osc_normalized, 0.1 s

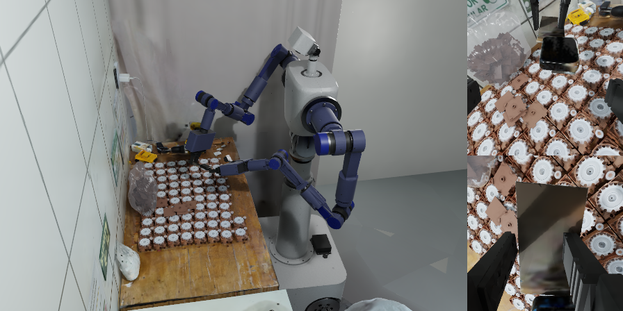R 524 60 201, 35 20 -91, -60 -71 -38, 28. L 423 146 209, 80 -47 -37, -59 -73 -35, 81. Camera 515 1619 1291, -9 -82 -56, -99 11 0

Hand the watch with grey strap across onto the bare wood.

[0.000, 0.000, 0.000, 0.000, 0.000, 0.000, 1.00, 0.000, 0.000, 0.000, 0.005, 0.006, 0.002, -0.98]
